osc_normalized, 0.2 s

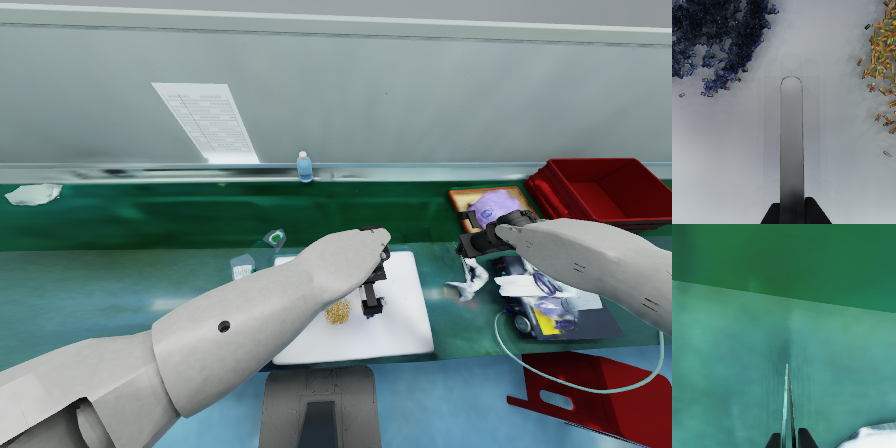R 554 -467 28, 12 1 -99, 15 -99 0, 7. L 463 -127 45, -11 -2 -99, -10 99 -1, 10. Base. Camera 344 -34 609, 47 -5 -88, -3 -100 4

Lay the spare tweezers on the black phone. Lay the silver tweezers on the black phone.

[0.000, 0.000, 0.000, 0.000, 0.000, 0.000, 0.99, -0.001, 0.032, 0.097, -0.011, -0.006, 0.083, 0.91, 0.000, 0.000, -0.001]
